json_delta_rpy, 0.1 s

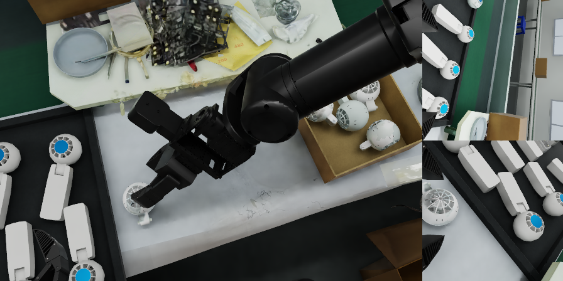R 451 6 79, 26 58 -78, 52 -76 -39, 70. L 474 224 200, 94 -14 -30, -14 -99 2, 94. Camera 233 21 889, 24 -19 -95, -61 -79 0

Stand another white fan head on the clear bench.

{"right": {"position": {"x": 1.0, "y": -0.2, "z": 2.1}, "rotation": {"roll": 0.1, "pitch": -0.2, "yaw": 0.0}}}
